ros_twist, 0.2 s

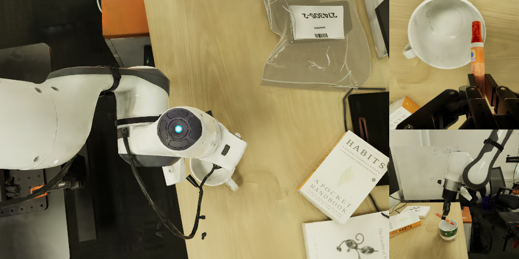R 605 -76 172, 25 3 -97, -8 100 1, 15. Camera 523 -199 1147, 3 16 -99, 99 -17 0

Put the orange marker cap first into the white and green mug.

twist: {linear: {x: 0.015, y: -0.063, z: -0.007}, angular: {x: 0.01, y: -0.18, z: 0.00}}
gripper: {position: 0.000}
